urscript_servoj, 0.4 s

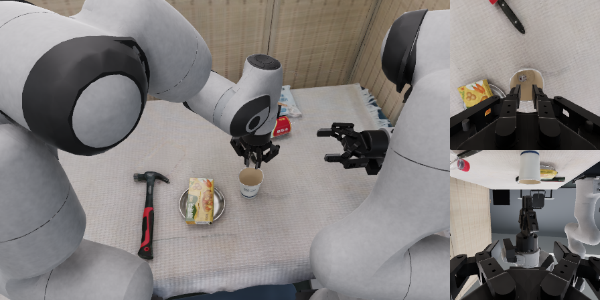R joints -9 25 -29 -132 60 66 -29, 371 -262 209, 0 100 0, -100 0 0, 80. L joints -17 5 -25 -138 4 143 -70, 373 -78 143, 1 -1 -100, -33 -94 0, 19. Camera -184 25 835, 66 -3 -75, -3 -100 1
servoj([-0.1621, 0.4343, -0.5053, -2.3052, 1.0474, 1.1529, -0.5122]) # right
rq_move(16) # right
servoj([-0.2905, 0.0815, -0.4298, -2.4114, 0.0689, 2.4975, -1.2242]) # left
rq_move(197) # left

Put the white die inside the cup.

rq_move(14) # right
servoj([-0.2905, -0.0491, -0.4349, -2.3937, -0.0341, 2.3483, -1.1671]) # left
